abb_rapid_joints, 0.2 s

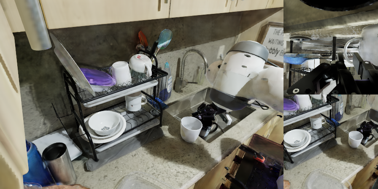R joints 28 71 -65 -137 124 58 -154, 473 -128 224, 63 68 -38, -73 68 0, 23. Camera 233 620 816, 55 -65 -53, -76 -65 1
MoveAbsJ [27.5,70.8,-65.3,-136.9,123.9,58.3,-153.8], vmax, fine, tool0;
g_MoveTo 23.0;

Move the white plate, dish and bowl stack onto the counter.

MoveAbsJ [36.7,65.3,-74.0,-144.0,121.6,59.7,-142.0], vmax, fine, tool0;
g_MoveTo 24.7;
